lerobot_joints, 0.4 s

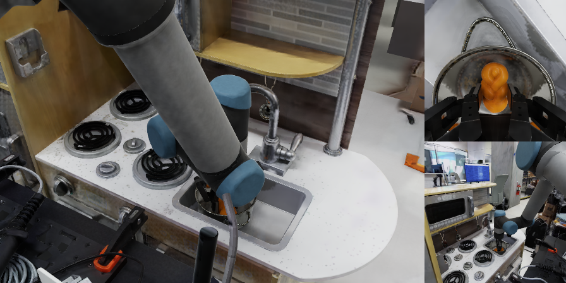R joints -204 -31 97 -156 -90 -251, 623 -124 -33, -1 1 -100, -74 67 1, 35. Camera 21 -460 701, 66 40 -63, 52 -85 0
{"j1.pos": -203.6, "j2.pos": -31.1, "j3.pos": 97.0, "j4.pos": -155.7, "j5.pos": -89.7, "j6.pos": -251.3, "grip.pos": 41}

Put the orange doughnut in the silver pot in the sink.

{"j1.pos": -203.5, "j2.pos": -31.5, "j3.pos": 97.1, "j4.pos": -155.5, "j5.pos": -90.0, "j6.pos": -250.9, "grip.pos": 55}
